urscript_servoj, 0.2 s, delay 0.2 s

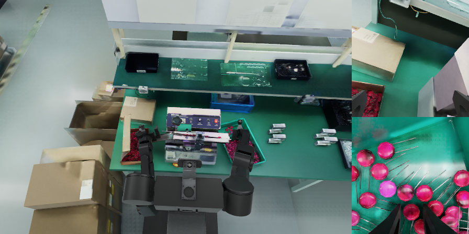R joints -43 17 -8 -16 2 18 38, 563 -385 17, 37 0 -93, 0 -100 0, 25. L joints -1 2 8 113 14 5 -44, 443 240 280, 93 2 -36, 13 -95 29, 99. Camera -180 45 1502, 51 2 -86, 6 -100 1
servoj([-0.7470, 0.3020, -0.1334, -0.2750, 0.0403, 0.3096, 0.6611]) # right
rq_move(190) # right
servoj([-0.0102, 0.0403, 0.1356, 1.9753, 0.2447, 0.0803, -0.7625]) # left
rq_move(2) # left

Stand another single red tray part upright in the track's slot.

servoj([-0.7246, 0.3031, -0.1394, -0.3131, 0.0281, 0.3144, 0.6657]) # right
rq_move(193) # right
servoj([-0.0088, 0.0362, 0.1393, 1.9770, 0.2494, 0.0793, -0.7665]) # left
